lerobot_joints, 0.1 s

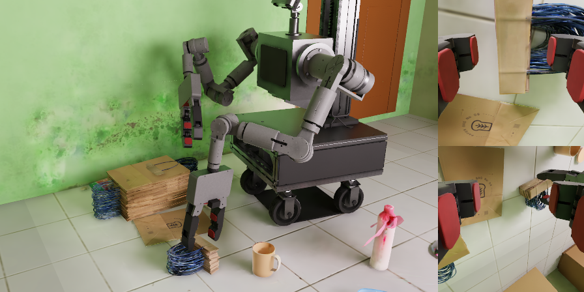R joints 146 -101 70 95 45 -118 52, 433 -69 355, 13 57 -81, -12 82 56, 106. L joints -119 -83 136 -84 -21 92 -157, 511 303 94, 15 -4 -99, 93 35 13, 106. Camera 933 1683 994, -32 -89 -34, -94 34 0
{"right_j1.pos": 145.7, "right_j2.pos": -101.4, "right_j3.pos": 69.9, "right_j4.pos": 94.9, "right_j5.pos": 45.0, "right_j6.pos": -117.6, "right_j7.pos": 51.5, "right_grip.pos": 100, "left_j1.pos": -118.9, "left_j2.pos": -82.8, "left_j3.pos": 135.7, "left_j4.pos": -84.3, "left_j5.pos": -21.3, "left_j6.pos": 91.9, "left_j7.pos": -157.1, "left_grip.pos": 100}

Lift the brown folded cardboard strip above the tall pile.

{"right_j1.pos": 145.7, "right_j2.pos": -101.4, "right_j3.pos": 69.9, "right_j4.pos": 94.9, "right_j5.pos": 45.0, "right_j6.pos": -117.6, "right_j7.pos": 51.5, "right_grip.pos": 100, "left_j1.pos": -118.5, "left_j2.pos": -82.4, "left_j3.pos": 135.6, "left_j4.pos": -84.9, "left_j5.pos": -21.4, "left_j6.pos": 91.4, "left_j7.pos": -156.9, "left_grip.pos": 100}
